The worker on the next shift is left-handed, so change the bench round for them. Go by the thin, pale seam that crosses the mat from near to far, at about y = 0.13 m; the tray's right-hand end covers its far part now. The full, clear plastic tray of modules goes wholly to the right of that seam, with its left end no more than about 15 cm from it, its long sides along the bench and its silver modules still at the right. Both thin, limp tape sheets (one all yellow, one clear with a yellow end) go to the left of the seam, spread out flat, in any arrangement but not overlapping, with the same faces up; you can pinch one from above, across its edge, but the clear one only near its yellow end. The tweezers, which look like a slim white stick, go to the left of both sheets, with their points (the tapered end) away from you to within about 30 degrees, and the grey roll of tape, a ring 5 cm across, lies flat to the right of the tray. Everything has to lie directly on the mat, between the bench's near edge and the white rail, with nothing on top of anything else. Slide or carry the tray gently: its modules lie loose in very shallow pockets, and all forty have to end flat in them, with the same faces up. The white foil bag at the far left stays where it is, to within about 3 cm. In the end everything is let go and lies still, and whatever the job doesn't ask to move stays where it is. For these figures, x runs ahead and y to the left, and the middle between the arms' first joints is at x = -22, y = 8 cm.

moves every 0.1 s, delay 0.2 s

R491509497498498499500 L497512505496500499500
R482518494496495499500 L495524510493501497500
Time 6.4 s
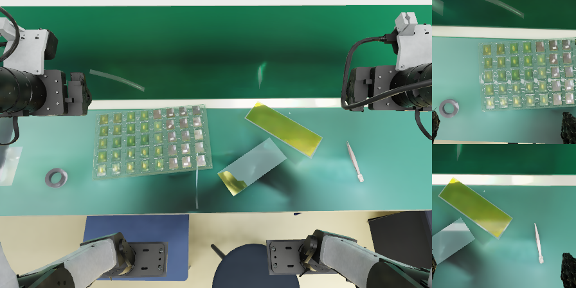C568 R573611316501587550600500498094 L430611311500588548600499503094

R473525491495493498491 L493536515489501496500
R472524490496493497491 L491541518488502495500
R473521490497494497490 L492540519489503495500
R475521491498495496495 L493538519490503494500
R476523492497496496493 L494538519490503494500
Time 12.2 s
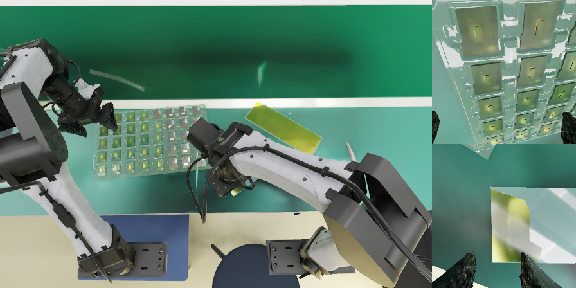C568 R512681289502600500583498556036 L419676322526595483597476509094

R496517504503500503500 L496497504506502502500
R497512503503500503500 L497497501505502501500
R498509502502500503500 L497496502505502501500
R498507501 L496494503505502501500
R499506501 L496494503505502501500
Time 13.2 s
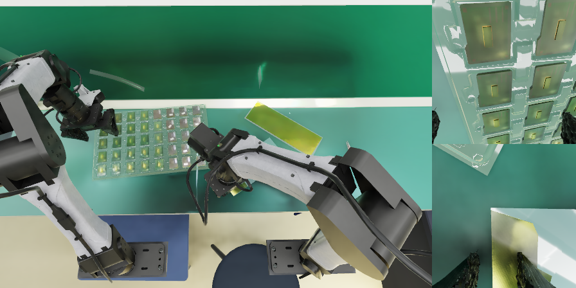C568 R511686290500600502583499556028 L418681322524596486597477509094

R499503498500500501493 L497499501504502500500
R498503498499500502490 L497499502503502500500
R497503497498500502493 L497499502503502500500
R497503497498500502491 L497501502503502500500
R498503497499500502493 L497503502503502500500
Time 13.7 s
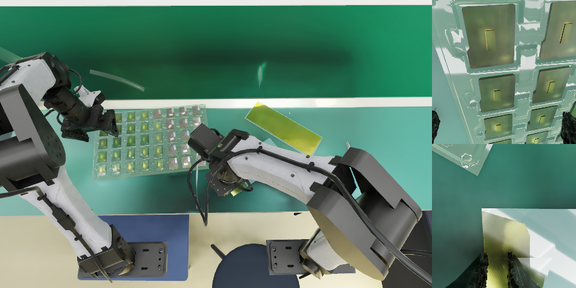C568 R512686291501600503583497556015 L418682322524596487597477509094

R498503498499500501488 L497504502503502500500
R500503499500500500492 L497504502503502500500
R500503499500500500493 L497504502503502500500
R500503499500500500493 L497504502503502500500
R500503499500500500493 L497504502503502500500
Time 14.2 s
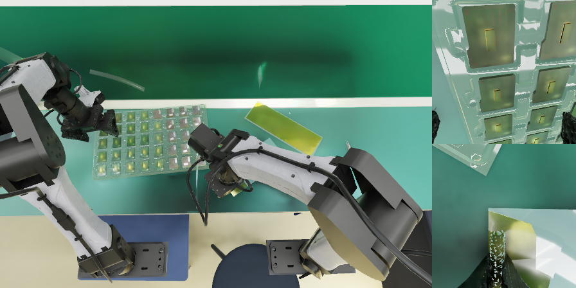C568 R511686290500600502583499556008 L418682322524596487597477508094

R500503499 L497504502502502500500
R500503499 L497504503
R500503499 L497504502
R500503499 L497504503
R500503499 L497504503
R500503499 L497504503
R500503499 L497504503
R500503499 L497504503
R500503499 L497504503
R500503499 L497504502
R503489501 L497500503
R507474503 L497496503
R506474504 L497496503
R508461506 L497496503
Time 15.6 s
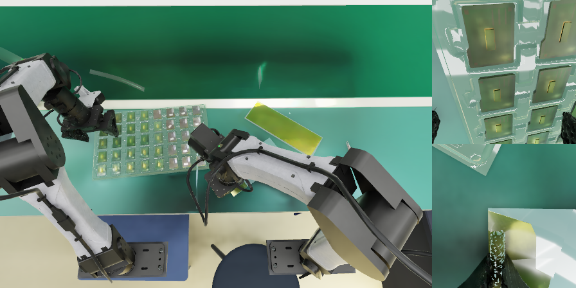C568 R511686290500600502583499556008 L418682322523596488597477508094

R511451509 L497496503
R513448508 L497496503
R517446507 L497497503
R521447505 L498497503
R524447504499498498493 L499497503
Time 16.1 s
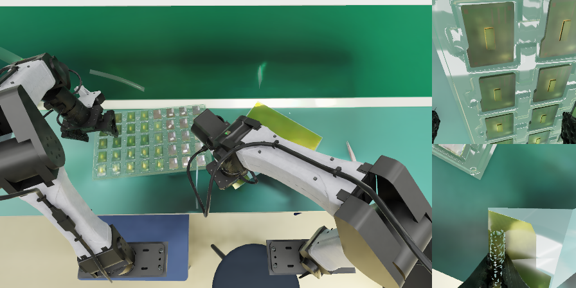C568 R512674294497600504584500555008 L418682322524596488597477507094

R525446504500497498493 L502497502
R526445503500497499493 L505498501
R526446503500497498493 L507499500
R526446504500497498493 L511499499
R526446502500497498493 L514499499
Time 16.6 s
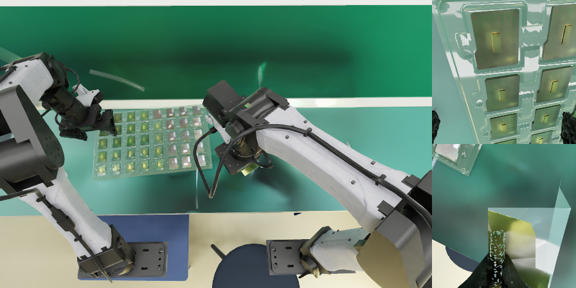C568 R518658300496600505584501554008 L417681323523597489597477506094

R527447502500497498493 L517499499
R521449505500493498493 L522499498
R515452509501490497493 L525498496
R504464514502483497493 L530497496
R498477517502478496493 L535497497500497499500
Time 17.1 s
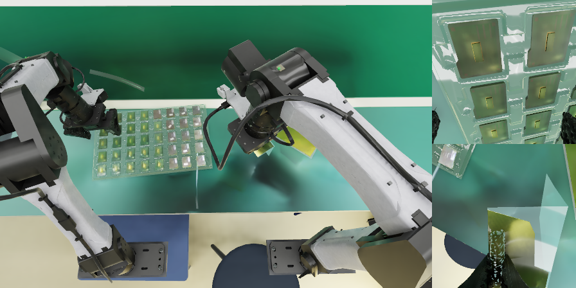C568 R522640306493599510583500556008 L420682324522597488597478504094

R492486519503474495493 L538497498500497499500
R487487524505473496493 L541496498500496498500
R483486527507472496493 L544496498499496496500
R481487528507471497493 L546495497499496495500
R479487528508470497493 L546495497499496495500
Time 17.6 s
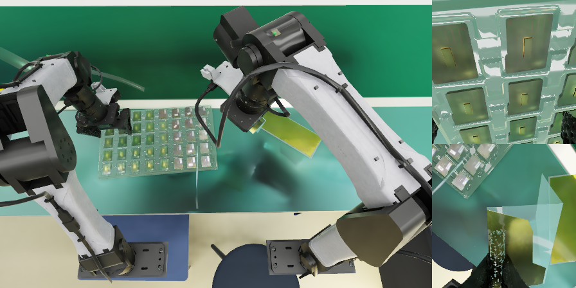C568 R515635317490599512565497576008 L429682325518598488598482503094

R482487526508472497493 L545495496500496494500
R488488519507478497493 L539495495500496494500
R490489515506481497493 L532494495500496494500
R492489513505483497493 L527495495499496493500
R492490513505485497493 L525495494499496494500
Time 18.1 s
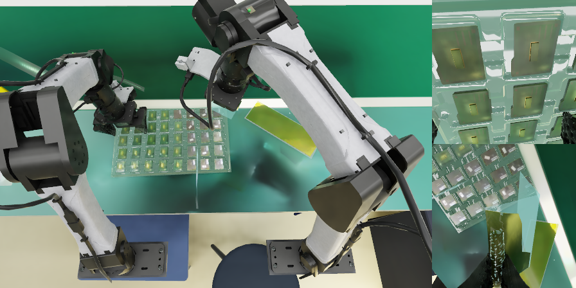C568 R506634327486598516541491591008 L439682327517598489599483503094

R495491510504487497493 L525494494499496494500
R497492506503489496493 L524495494499497494500
R499492504502491497493 L523495494499497494500
R500492503502492497493 L521495494499498494500
R500493502502492497493 L520495494499498494500
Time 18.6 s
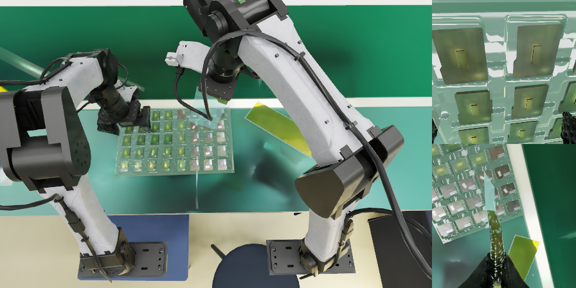C568 R501632333483597519529486595008 L441682327517598489598483504094

R499493503502492497493 L519495493499498494500
R499493503502492497493 L519495494499498494500
R500494501501494497493 L519495493499498494500
R502494499500495497493 L517495494499498494500
R504494497500497497493 L513495495500498495500
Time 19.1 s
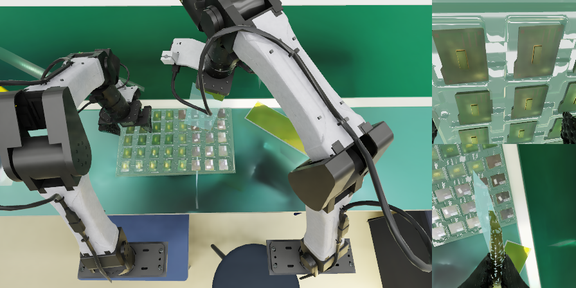C568 R499632335482596520522484596008 L442682327518598489598482505094

R504494497500497498493 L506496497500498497500
R504494496500498498493 L501498498
R504494496
R504495497
R503497498 L498500500
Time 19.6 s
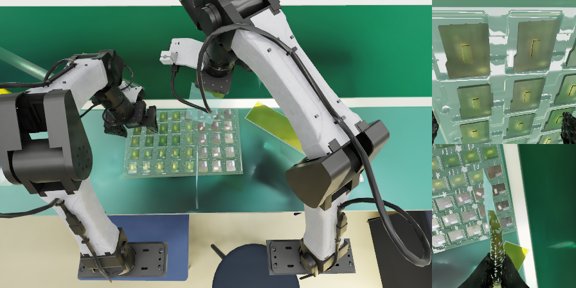C568 R500631335482596520521484597008 L446681326523597489597477507094

R503498499
R502498500
R501498501
hold
hold
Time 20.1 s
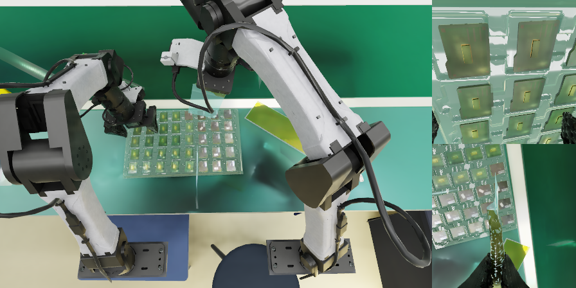C568 R500631334483597519519485597008 L446681326523597489597477507094

hold
hold
hold
hold
hold
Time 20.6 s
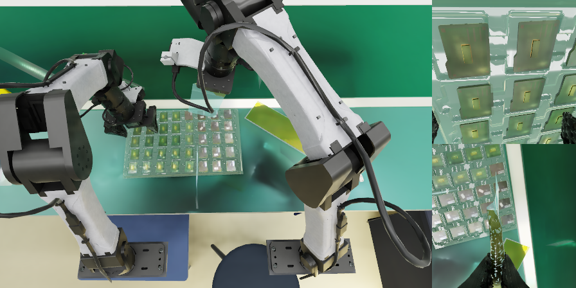C568 R500631334483597519519484597008 L446681326523597489597477507094

hold
hold
hold
hold
hold
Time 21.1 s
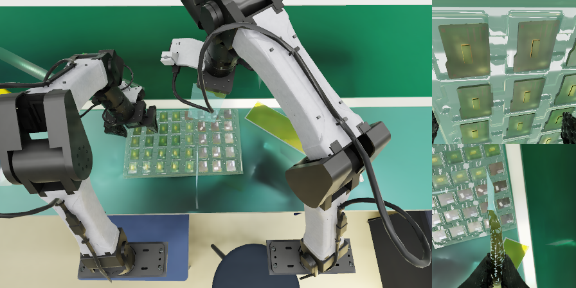C568 R500631334483597519519484597008 L446681326523597489597477507094

hold
hold
hold
hold
hold
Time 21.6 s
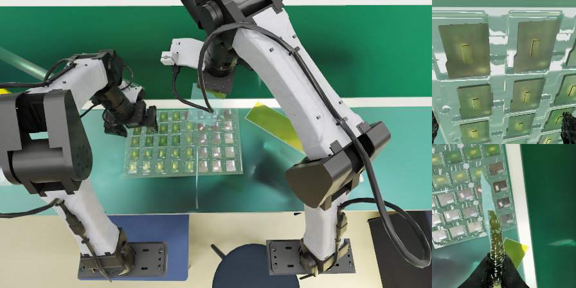C568 R500631334483597519519484597008 L446681326523597489597477507094

hold
hold
hold
hold
hold
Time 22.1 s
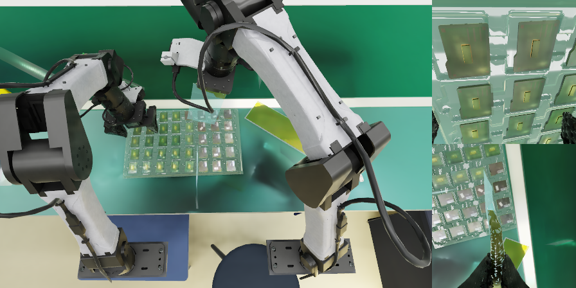C568 R500631334483597519519484597008 L446681326523597489597477507094

hold
hold
hold
hold
hold
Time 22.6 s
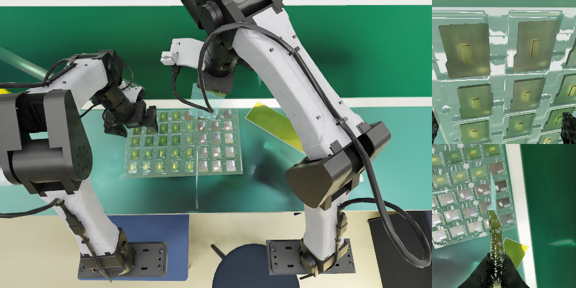C568 R500631334483597519519484597008 L446681326523597489597477507094

hold
hold
hold
hold
hold
